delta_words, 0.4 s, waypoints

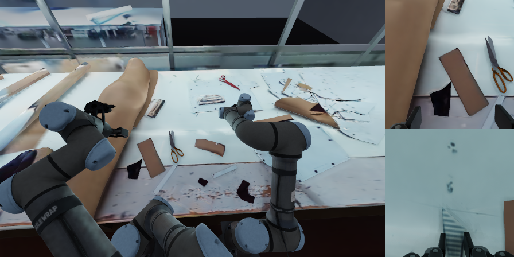R 352 947 805, 0 100 -1, 98 0 18, 25. L -336 546 411, -1 89 46, 100 -2 7, 88. Camera 961, 1 77 64, 100 -1 0

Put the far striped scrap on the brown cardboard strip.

R left 24 up 53 near 5 tipaway 0 close 25
